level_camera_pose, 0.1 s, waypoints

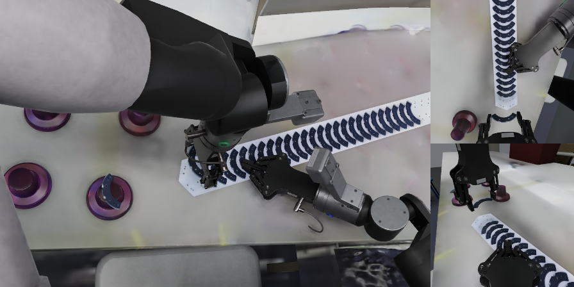R 229 695 205, -81 42 42, 46 -1 89, 0. L 125 633 190, 0 100 -1, 33 -1 -95, 61. Camera 706, 22 92 32, 97 -24 0
R557674301419542542546499589000 L531658297500600499533499405061

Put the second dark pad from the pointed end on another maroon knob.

R558676300421544542547500588000 L521657308500600500533500406054
